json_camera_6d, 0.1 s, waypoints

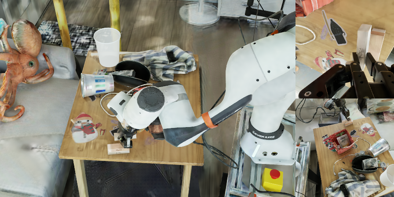R -89 121 1289, -28 35 89, 9 93 -34, 18. Camera 1066, 0 -72 -70
{"arm": {"position": [-0.089, 0.121, 1.289], "rotation": [0.955, 0.019, 0.297, 0.089, 0.935, -0.343], "gripper": 0.018}}

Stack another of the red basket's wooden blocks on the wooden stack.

{"arm": {"position": [-0.112, 0.140, 1.284], "rotation": [0.943, 0.044, 0.330, 0.079, 0.933, -0.351], "gripper": 0.000}}
